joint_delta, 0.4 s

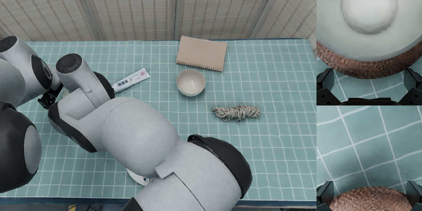R joints 39 52 6 -79 -4 134 106, 529 275 42, 2 6 -100, -97 26 0, 85. L joints -3 34 21 -114 -26 141 96, 569 422 40, -2 -8 -100, -97 26 0, 85. Camera 213 -20 855, 40 6 -92, 9 -100 -3

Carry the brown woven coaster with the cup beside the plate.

R487414500389511536523501 L462447501462532484480500
